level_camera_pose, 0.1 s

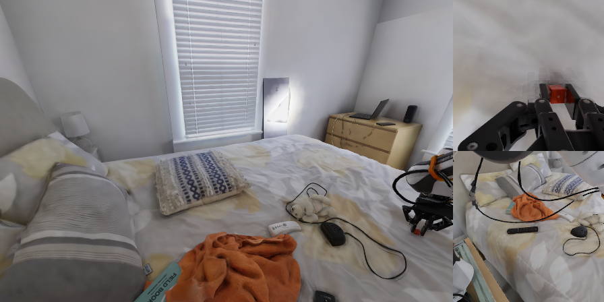R 742 581 539, -1 100 0, -79 0 61, 24. Camera 600, -1 38 92, 100 2 0
R685645385499600500421500561024

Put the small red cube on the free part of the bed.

R685645385499600500421499561066
